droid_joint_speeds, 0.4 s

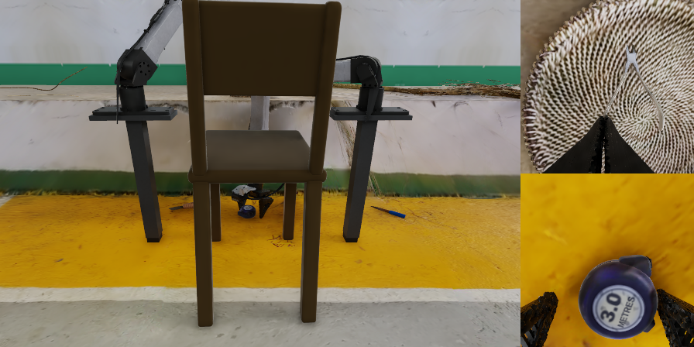R joints 59 187 100 -2 -16 -83, 149 6 11, -22 15 -96, 63 78 -3, 94. L joints -35 138 114 -53 -12 -62, 446 49 426, 31 3 -95, 45 -88 12, 4. Camera -830 5 585, 92 -3 -39, -3 -100 1

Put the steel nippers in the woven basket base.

[0.01, 0.00, -0.01, 0.02, 0.02, 0.02, 0.00, 0.00, 0.00, 0.00, 0.00, 0.00, 0.00, 1.00]
